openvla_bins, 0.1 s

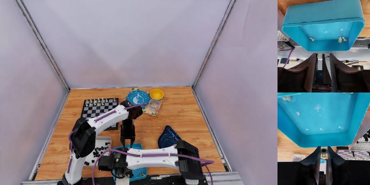R -69 362 717, 0 53 85, -100 3 -2, 15. L -63 302 755, -2 87 49, 100 0 4, 30. Camera 886, 1 -67 -74

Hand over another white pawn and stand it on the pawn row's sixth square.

128 128 128 128 128 128 25 128 128 128 128 129 128 87
